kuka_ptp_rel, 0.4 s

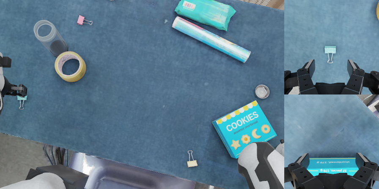R joints -15 -1 -5 -156 0 155 67, 378 -383 86, 0 0 -100, -75 66 0, 85. L joints 39 -13 -1 -166 0 154 -27, 270 465 102, 0 1 -100, 34 -94 -1, 60. Camera 243 -6 1086, 18 7 -98, 36 -93 0

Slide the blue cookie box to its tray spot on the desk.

R: PTP_REL {A1 0.18, A2 -0.21, A3 0.01, A4 -0.16, A5 0.06, A6 0.02, A7 0.02}
L: PTP_REL {A1 -0.03, A2 2.78, A3 0.31, A4 0.04, A5 -0.45, A6 2.81, A7 0.89}
L: GRIP(60.0)
